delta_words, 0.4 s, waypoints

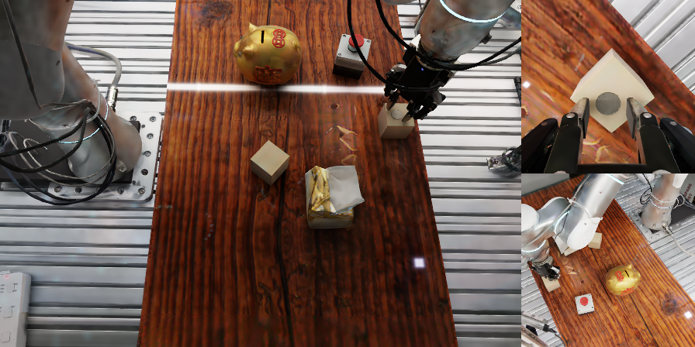R 302 727 449, 0 100 0, 70 0 -72, 33. Camera 803, 0 92 38, 100 0 0

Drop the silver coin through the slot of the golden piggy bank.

R left 1 down 8 tipaway 0 open 1
